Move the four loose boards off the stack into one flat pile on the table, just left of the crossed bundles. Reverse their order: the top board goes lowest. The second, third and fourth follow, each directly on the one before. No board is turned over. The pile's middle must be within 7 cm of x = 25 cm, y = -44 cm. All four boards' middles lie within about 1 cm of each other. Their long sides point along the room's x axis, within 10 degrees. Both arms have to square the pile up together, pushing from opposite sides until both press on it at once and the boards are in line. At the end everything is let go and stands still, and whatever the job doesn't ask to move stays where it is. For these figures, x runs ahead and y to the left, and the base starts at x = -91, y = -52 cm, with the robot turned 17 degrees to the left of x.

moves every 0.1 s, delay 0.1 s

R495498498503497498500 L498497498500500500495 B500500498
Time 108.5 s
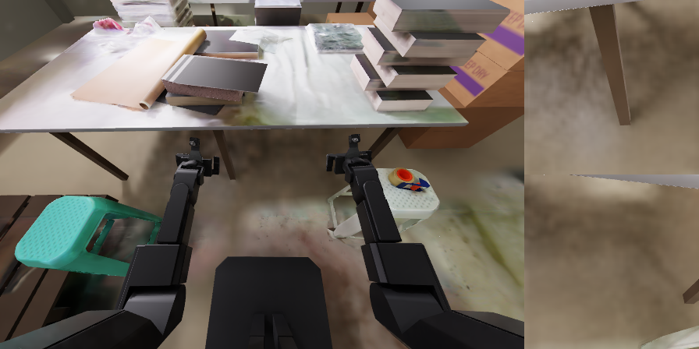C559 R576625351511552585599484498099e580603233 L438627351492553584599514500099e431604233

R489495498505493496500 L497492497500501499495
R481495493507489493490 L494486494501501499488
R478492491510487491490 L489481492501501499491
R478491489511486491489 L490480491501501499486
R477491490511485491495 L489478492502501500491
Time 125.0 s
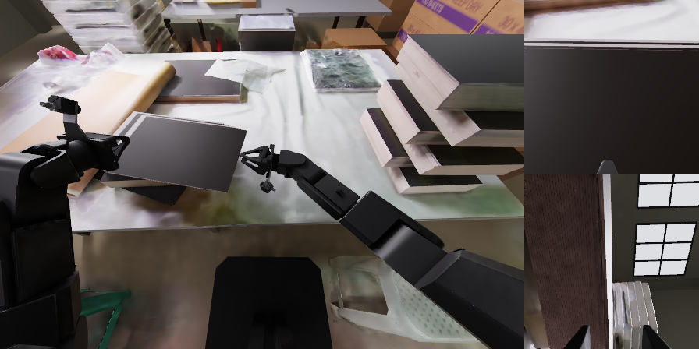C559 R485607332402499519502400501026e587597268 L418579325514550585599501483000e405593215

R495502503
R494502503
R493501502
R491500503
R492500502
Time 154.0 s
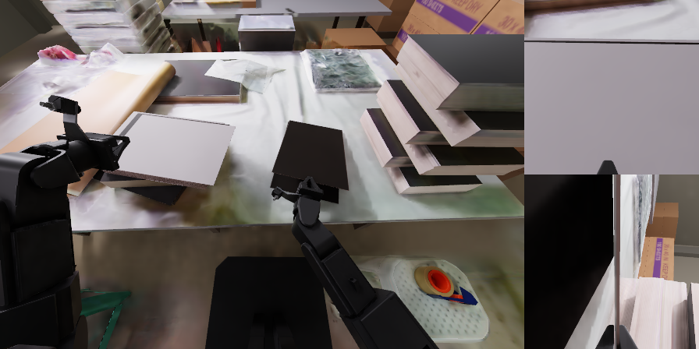C559 R543621321528523593506403522003e578610214 L418579325514550585599501483000e405593215

R498521495490500504520
R496525493487500505512
R494527490486500505506
R494527488486500505500
R495518487490500504500
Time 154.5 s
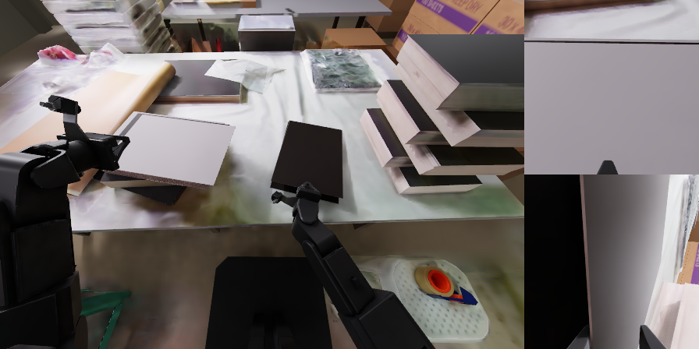C559 R542632318525542587511409541023e576610213 L418579325514550585599501483000e405593215

R495509487494500503500
R493503485497500503500
R492497484
R490489483
R490484484
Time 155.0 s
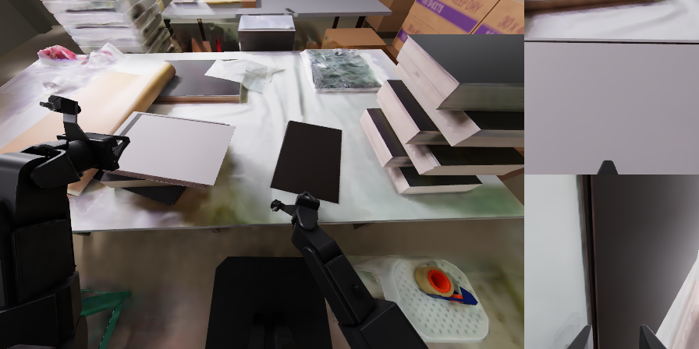C559 R542637311525550583513414549023e575609209 L418579325514550585599501483000e405593215

R489481491502495502500
R491481497504491501500
R492478501506485500500
R495477501507481498500
R493476504508481499500
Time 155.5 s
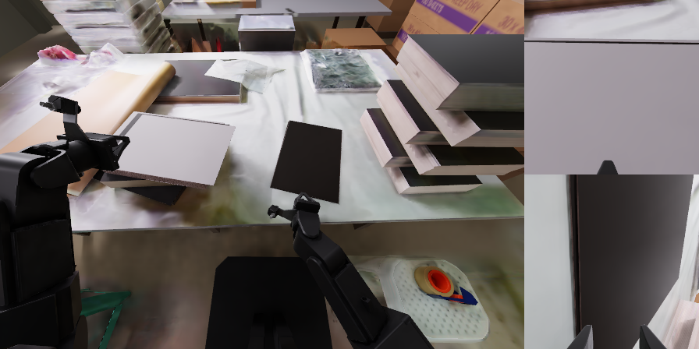C559 R537630308512547587508412546023e580608207 L418579325514550585599501483000e405593215

R487476506508481500500
R483475511508480501500
R482476512508480501500
R481478514508481502500
R477481513507481502500
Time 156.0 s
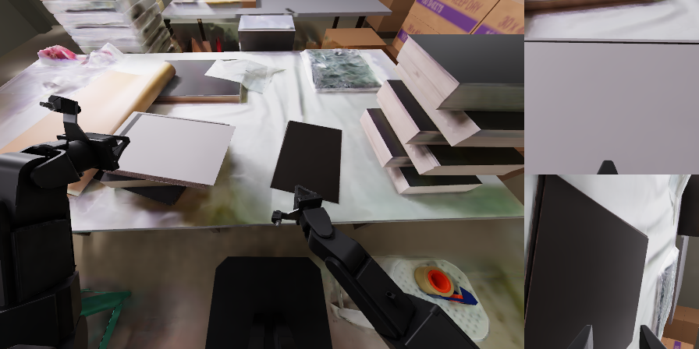C559 R530621311481537591493407536023e595604215 L418579325514550585599501483000e405593215

R476485514507481502500
R475488515506480502500e517493537
R476495516505481501500e513493539
R476496518505481501500
R473499518504482502500
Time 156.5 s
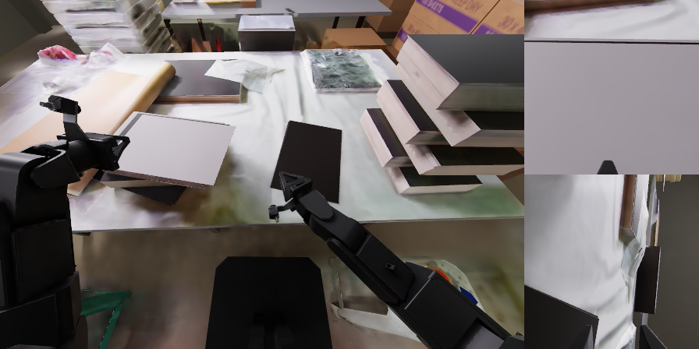C559 R516612319449523583490403520023e601602230 L418579325514550585599501483000e405593215

R473500518504482502500
R472502518503482502500
R470501519503482503500
R467501519503482504500
R464501519502482505500
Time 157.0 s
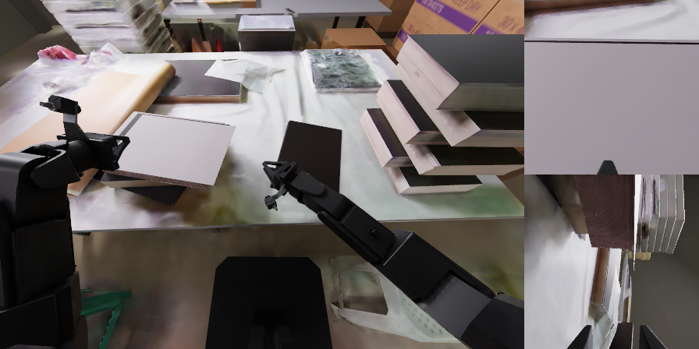C559 R502610327422512562490401507023e600600248 L418579325514550585599501483000e405593215

R478504513500490502500
R480505513500491502500
R471502510501484504500
R476503512500490502500
R477499515501491503500
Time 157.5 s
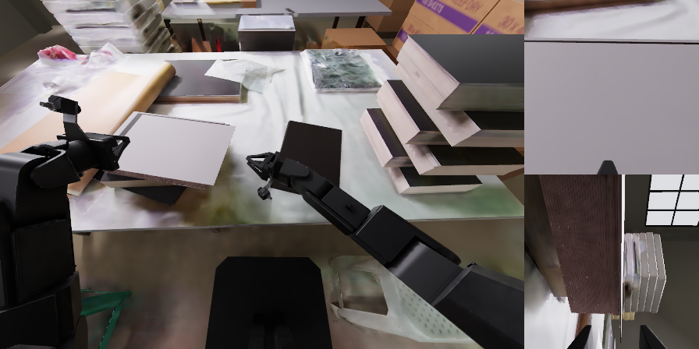C559 R489609332409504541496400502023e591598262 L418579325514550585599501483000e405593215

R473502510501485505500
R478507512499490502500
R478501512499495500500
R480502506499494500500
R478503507499494500500
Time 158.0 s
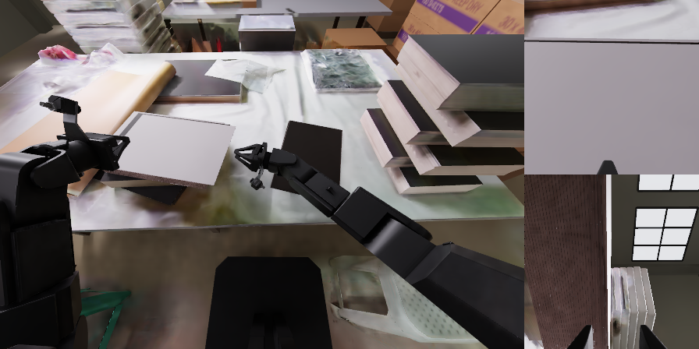C559 R480609337403499525500400499023e582596272 L418579325514550585599501483000e405593215

R479498507499495501500
R485499505499496500500
R489501504
R491501503
R489498501
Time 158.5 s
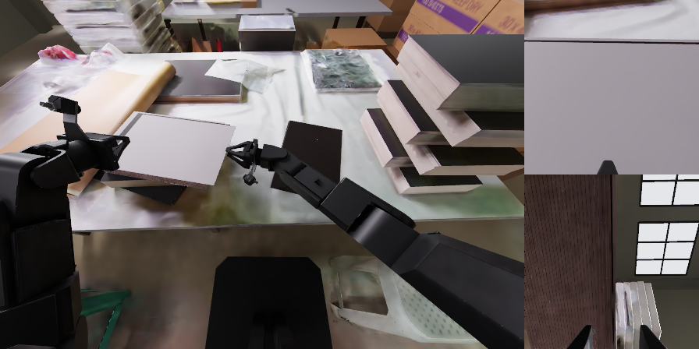C559 R473610339402500520500400501023e575594277 L418579325514550585599501483000e405593215

R488497501
R488497502
R489498502
R492499501
R495500500
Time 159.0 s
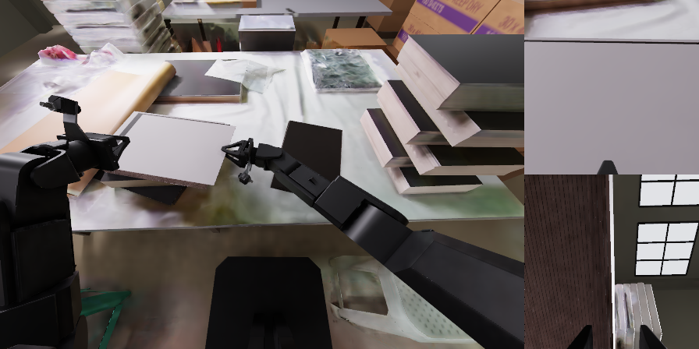C559 R469609340402499520501400501023e572594279 L418579325514550585599501483000e405593215

R497500500
R497499500
R497498500
R497498500
R497498500
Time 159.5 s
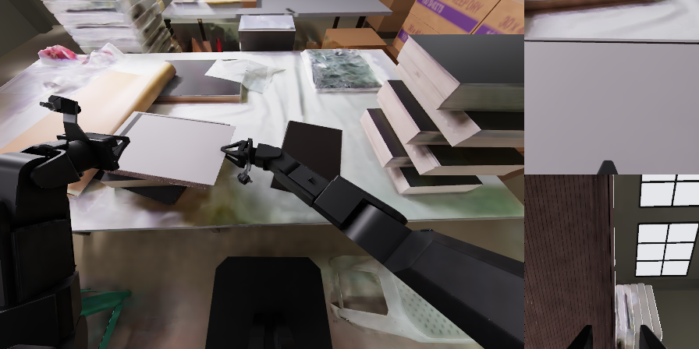C559 R469609340402500519501400501023e571594279 L418579325514550585599501483000e405593215

R498499500
hold
hold
hold
R500501500500500500477
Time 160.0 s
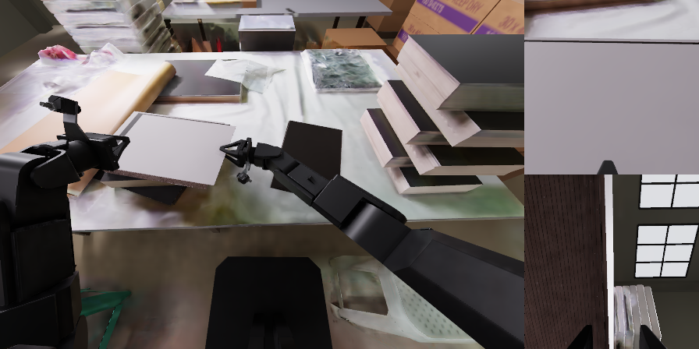C559 R468609340402499519501400501023e571593279 L418579325514550585599501483000e405593215

R500500500500500500477
R500501500500500500491
hold
hold
hold
R503489499500501500499
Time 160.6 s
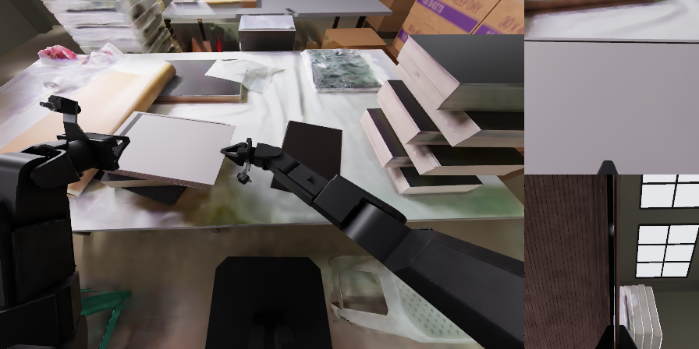C559 R468609340402500519500400501002e571593279 L418579325514550585599501483000e405593215

R507478498500502500499
R521476493502506502499
R537484491502510502499
R544495487500511501499
R542499484500512501499
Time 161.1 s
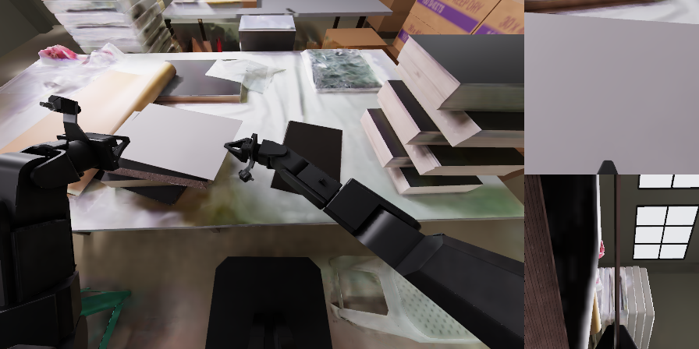C559 R475603339404500530500400501002e579595275 L418579325514550585599501483000e405593215

R539493485501512501499
R536492485502511501499
R538494486502512501499
R539496486501513501499
R534497486501511500499
